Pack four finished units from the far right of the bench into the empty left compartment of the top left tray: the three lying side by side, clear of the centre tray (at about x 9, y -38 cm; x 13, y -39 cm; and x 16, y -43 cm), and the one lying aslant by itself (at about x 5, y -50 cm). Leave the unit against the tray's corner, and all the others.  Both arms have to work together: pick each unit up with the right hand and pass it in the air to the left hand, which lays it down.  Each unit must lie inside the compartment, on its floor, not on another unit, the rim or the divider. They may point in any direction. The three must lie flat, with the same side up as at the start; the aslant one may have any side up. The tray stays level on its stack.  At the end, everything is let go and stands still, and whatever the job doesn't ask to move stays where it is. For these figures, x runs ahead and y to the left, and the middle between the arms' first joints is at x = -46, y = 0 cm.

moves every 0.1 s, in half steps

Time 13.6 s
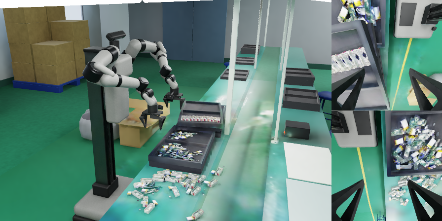C520 R484670646501600497594498465089e415582615 L515671735499600501405498531089e483583804

R504498489499508496500
R505500476499518494500
R518504453495534489500
R525508439492544485500
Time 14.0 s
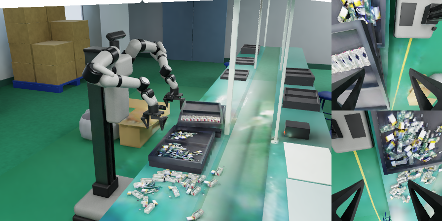C520 R488669640509599495587490451089e415584614 L515671735499600501405498531089e483583804

R543516420485552481490e526532496
R555526409481558480490e540552495
R566524413482554477486
R562524424488548476492
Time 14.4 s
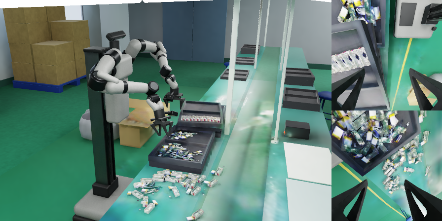C520 R503671619523594474554466423070e421597613 L515671735499600501405498531089e483583804

R540540433495548481488
R530544433497548480492
R524544437501550477487e502600516
R520546438505552476492e500608527
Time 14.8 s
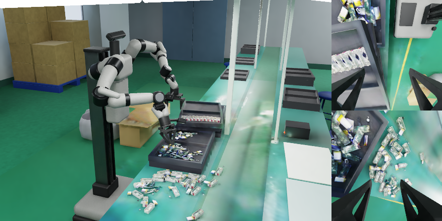C520 R511675603529588463515457411053e423619617 L515671735499600501405498531089e483583804

R516544437508556471488
R510546446512558471492
R496560458516558474494
R496560466516556472500
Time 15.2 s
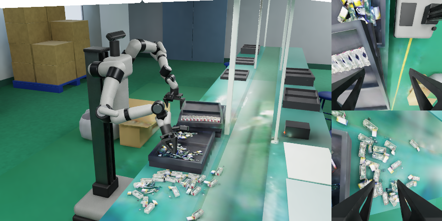C520 R513681589533582454467464413044e426643632 L515671735499600501405498531089e483583804

R495552470516556472500
R495546470515558470500
R498544474513560468500
R497546478514558470500
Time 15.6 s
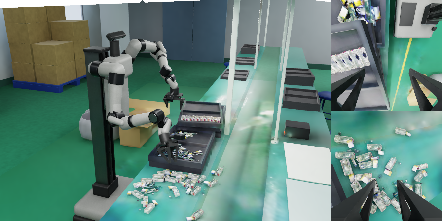C520 R511688580529578445427481434044e437655653 L515671735499600501405498531089e483583804

R503548485514556470500
R504544483510556471500
R516542490509544475500
R525534492505534478500
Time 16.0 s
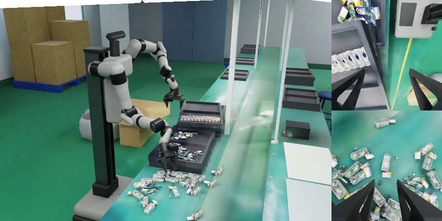C520 R509697575523577440408496460044e450654667 L515671735499600501405498531089e483583804

R523528493503518487500
R519526493503506495500
R516512496e525478502
R505498497e520484506
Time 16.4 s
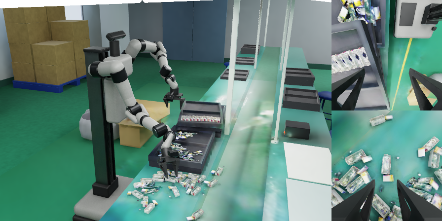C520 R510702573520577439406498466044e456650669 L515671735499600501405498531089e483583804

R509494504
R514496507
R511496504
R511496504
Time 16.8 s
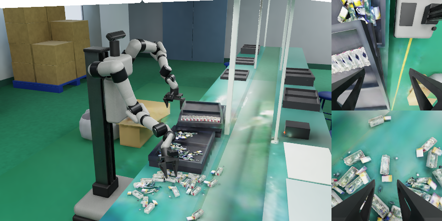C520 R510701573520576439406498466044e457649669 L515671735499600501405498531089e483583804

R509498504
R505500503
hold
hold
R498520500500496500500
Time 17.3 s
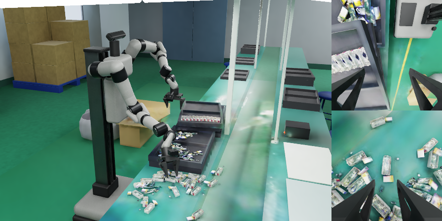C520 R511701573522576439406499466044e457649669 L515671735499600501405498531089e483583804

R496540499500492500500
R491552496500492502500
R480556492501494504500e501496498
R486542493e513488503
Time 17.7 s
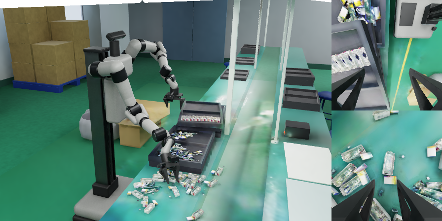C520 R510710572525577441408499461044e456649668 L515671735499600501405498531089e483583804

R491528496
R509508496
R503506493
R497506497e511490502
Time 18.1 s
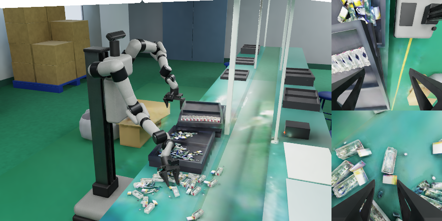C520 R511713572526577441408500460044e458648667 L515671735499600501405498531089e483583804

R492504494e511490504
R497500497
hold
hold
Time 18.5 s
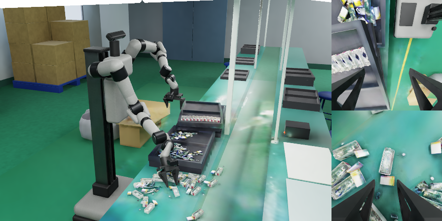C520 R511713572525577441408500461044e459647667 L515671735499600501405498531089e483583804

R496502499
hold
hold
R499506496
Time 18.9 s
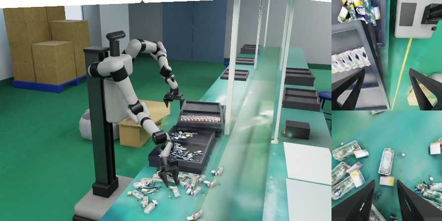C520 R511714572525577441408500460044e459647667 L515671735499600501405498531089e483583804

R501510494
R500508492
R494502485
R496498491498502500476e514484497 Le502482491
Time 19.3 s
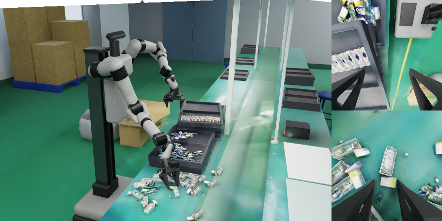C520 R510716570525577441408499460032e459645666 L514672736498600502405497531089e483583803

R497498495500502500476e515484503 Le502478489
R504496499500500498488 L505494497
R504498501500500498491 L505496495
R500482500500500500491 L505498497499502502500
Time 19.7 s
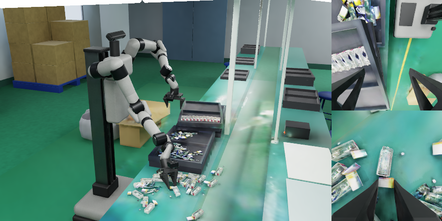C520 R510714570525576440408499461030e461644667 L515671735498600501405498532089e483580802

R498468499500500502491 L511494493
R506444507500496500490e518490535 L525488486497504503500e508482484
R510430518500492498490e519492545 L535484475493508506500e512482481
R520424534498478492490 L548482466492510508491
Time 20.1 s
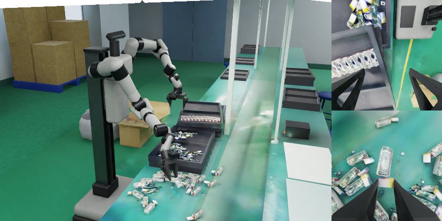C520 R513700571530574440411500455030e462644672 L521669731496600498407497536087e485579800

R523430544494464491490 L552484459493512512491
R521448573494452493490 L556488452491514514484
R526452593494444493490e410578529 L560488443489514515489
R534460609491436490490e391580509 L562488440487514513483
